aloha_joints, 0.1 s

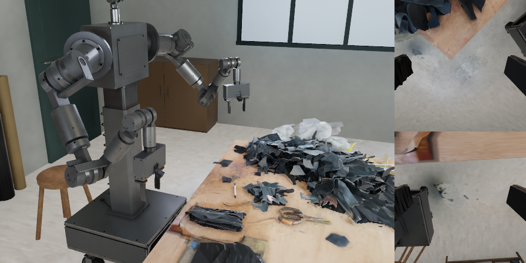R joints 120 -59 -71 -102 10 139 -8, 475 -543 210, -1 -3 -100, -1 -100 3, 96. L joints 58 56 -74 -110 -40 131 2, 478 539 227, 3 0 -100, -70 -72 -2, 96. Torso joints 102. Base. Camera 1121 -1638 910, -36 87 -34, 92 38 0
[1.013, 0.986, -1.288, -1.921, -0.696, 2.282, 0.031, 1.00, 2.102, -1.028, -1.245, -1.774, 0.169, 2.433, -0.131, 1.00, 0.102, 0.000, 0.000, 0.000]

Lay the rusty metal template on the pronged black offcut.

[1.013, 0.986, -1.288, -1.921, -0.696, 2.282, 0.031, 1.00, 2.102, -1.028, -1.245, -1.774, 0.169, 2.433, -0.131, 1.00, 0.102, 0.003, -0.009, -0.017]
